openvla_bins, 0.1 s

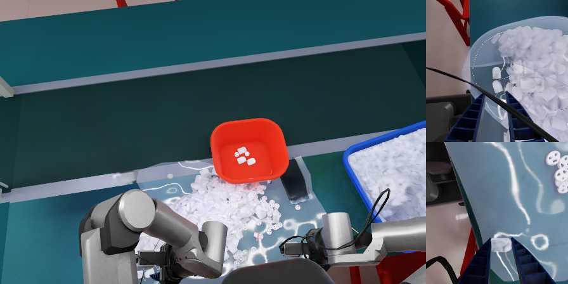R 313 361 1018, -1 43 90, -1 -90 43, 30. L -175 377 936, -63 42 65, -8 -87 48, 30. Camera 1102, 0 -42 -91

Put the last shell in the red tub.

128 128 128 128 129 127 59 128 128 128 128 128 128 75
